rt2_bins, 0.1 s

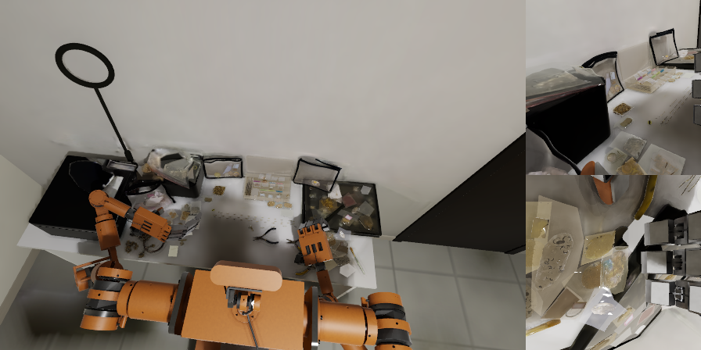R 383 -257 27, 18 -36 -92, -78 52 -36, 51, tips -132 -52 133, -151 -109 132, -127 -136 130, -106 -163 117. L 413 424 151, 94 1 -34, 12 -94 33, 121, tips -132 38 143, -217 178 107, -192 209 104, -161 233 93. Camera -89 -36 1356, 53 4 -85, 10 -99 2

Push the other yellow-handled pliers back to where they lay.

0 127 126 128 128 128 128 143 128 128 128 128 128 128 128 128 128 128 128 128 128 128 128 128 128 128 0 128 128 128 128 128 128 128 128 128 128 128 128
